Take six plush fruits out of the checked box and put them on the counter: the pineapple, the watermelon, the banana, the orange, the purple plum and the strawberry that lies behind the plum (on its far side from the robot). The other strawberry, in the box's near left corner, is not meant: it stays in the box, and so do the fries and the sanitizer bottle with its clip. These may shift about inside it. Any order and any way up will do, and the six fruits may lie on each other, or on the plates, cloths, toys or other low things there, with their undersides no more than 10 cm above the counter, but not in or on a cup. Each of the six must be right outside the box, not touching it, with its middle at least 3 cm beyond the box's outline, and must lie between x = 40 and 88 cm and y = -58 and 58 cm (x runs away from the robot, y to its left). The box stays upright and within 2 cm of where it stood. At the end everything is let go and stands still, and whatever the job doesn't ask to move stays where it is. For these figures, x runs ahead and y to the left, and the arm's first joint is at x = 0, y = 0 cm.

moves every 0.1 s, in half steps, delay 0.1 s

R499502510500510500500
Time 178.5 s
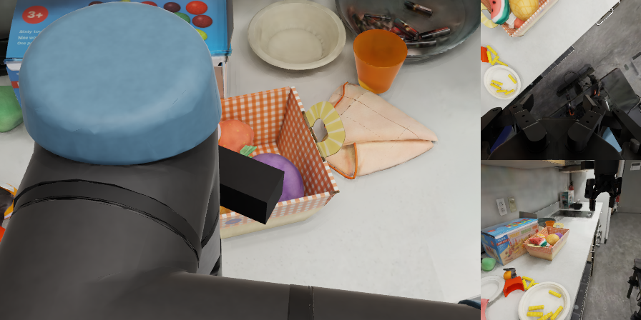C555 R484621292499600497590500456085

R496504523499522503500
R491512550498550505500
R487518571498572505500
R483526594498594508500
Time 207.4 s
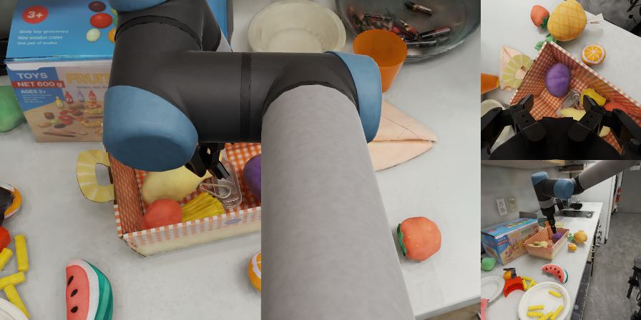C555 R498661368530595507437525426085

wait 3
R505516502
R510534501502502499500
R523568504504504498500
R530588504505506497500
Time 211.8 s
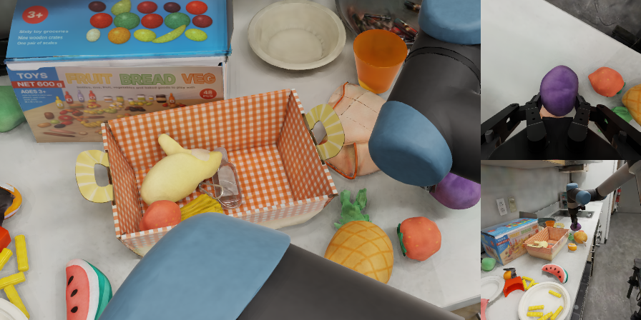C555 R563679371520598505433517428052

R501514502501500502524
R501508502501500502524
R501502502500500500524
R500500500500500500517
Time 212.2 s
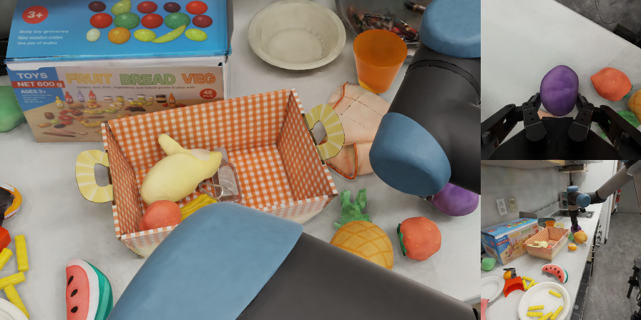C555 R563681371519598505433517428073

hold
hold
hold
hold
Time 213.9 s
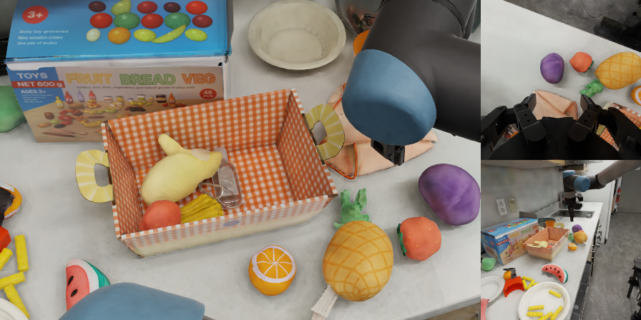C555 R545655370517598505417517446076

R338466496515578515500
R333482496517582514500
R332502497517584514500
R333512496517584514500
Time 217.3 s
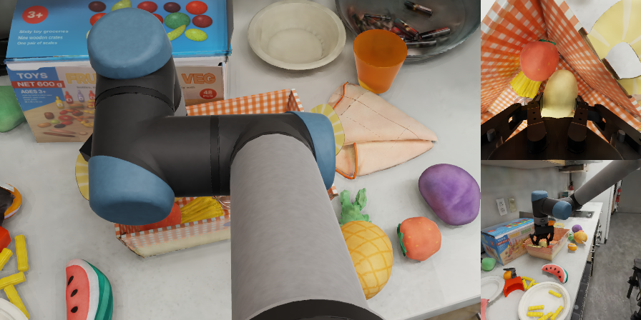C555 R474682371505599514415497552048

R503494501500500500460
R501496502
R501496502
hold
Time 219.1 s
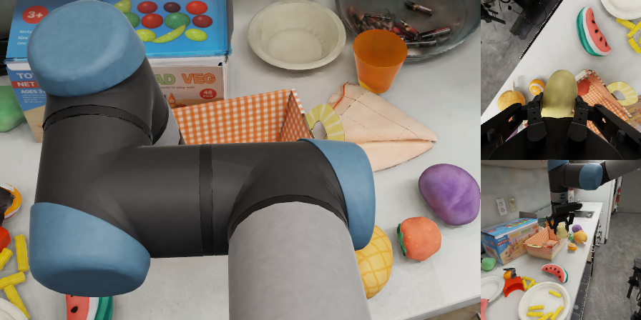C555 R481655333516598510415509552047

R507626446498500492490
R503630469499500494490
R500610491
R499586494
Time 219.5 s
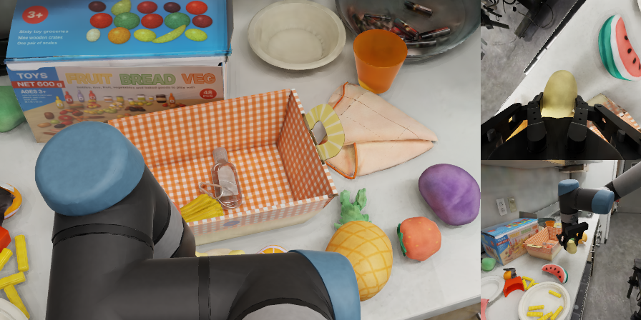C555 R482674326520598509415512552047

R496552497
R496538497
R496520497500500500525
R498514496498500501525
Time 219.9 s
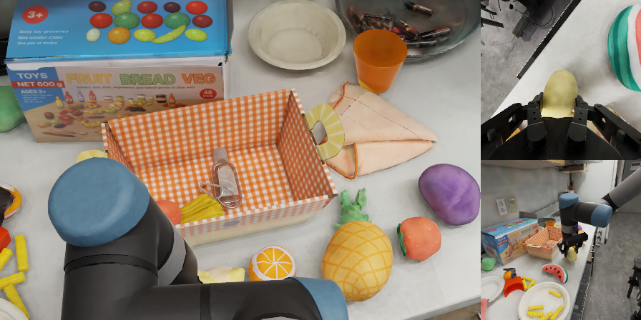C555 R482684326520598509415513552047

R498506496498500501525
R499504498497500499517
R499504498499500498505
R499504498
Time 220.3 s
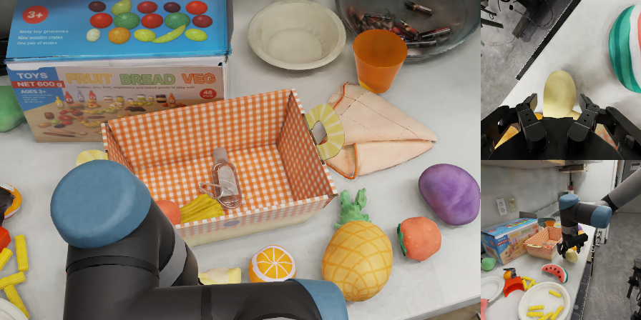C555 R482684326520598508416513552072

hold
hold
hold
R495482498
R494464497
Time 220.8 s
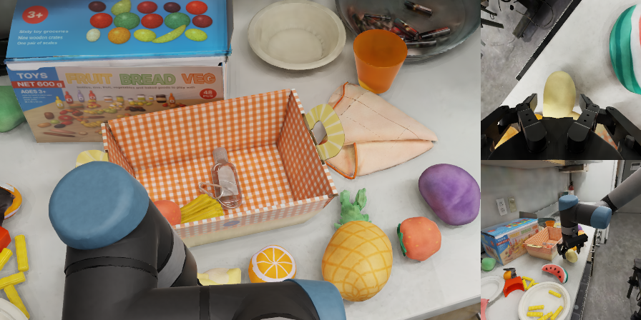C555 R482684325520598508415513552072

R494414494502492508500
R499380489503482514500
R517358489506466527512
R532366487505456534512
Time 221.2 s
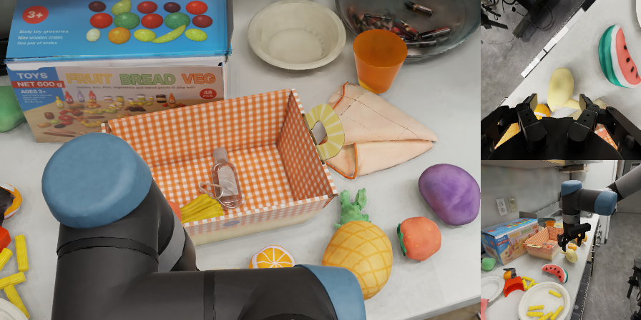C555 R481666324512599511410506543073

R539402492505464529512
R531432494503478519500
R518474499501492506500
R511486499
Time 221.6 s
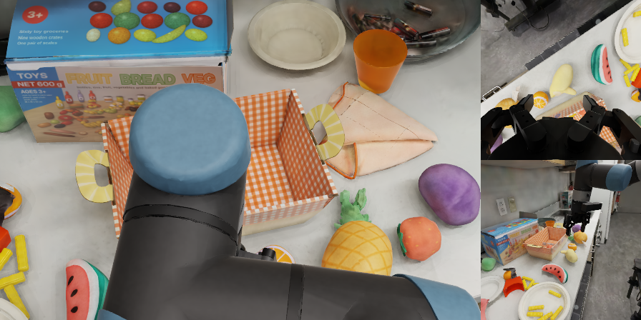C555 R487653322496599513404492527085

R503498501
R503496501
hold
hold
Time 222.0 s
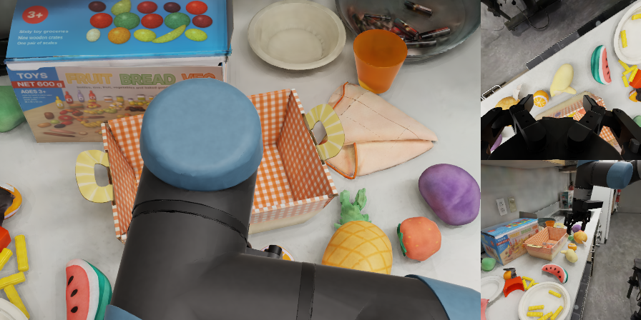C555 R487652322495599513404492527085

hold
hold
hold
hold
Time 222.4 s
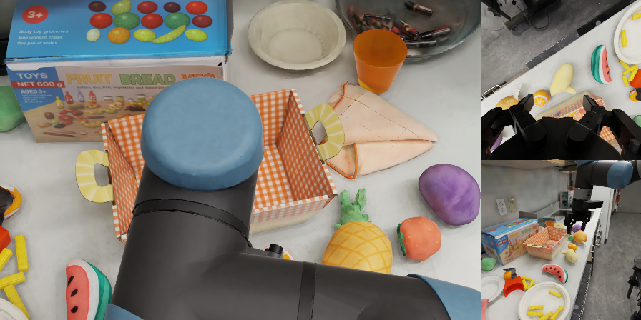C555 R487652322495599513404492527085

hold
hold
hold
hold
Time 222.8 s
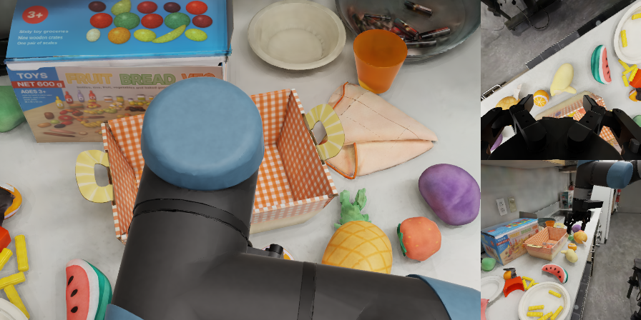C555 R487652322495599513404492527085

hold
hold
hold
hold
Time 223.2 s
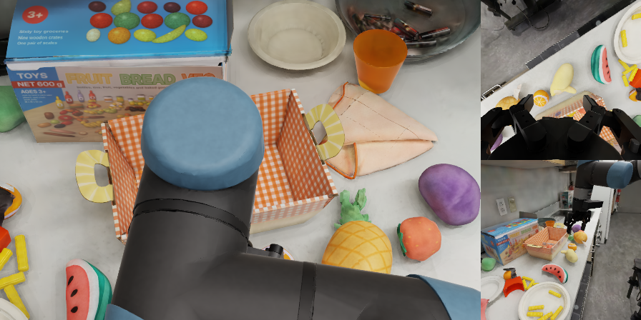C555 R487652322495599513404492527085

done
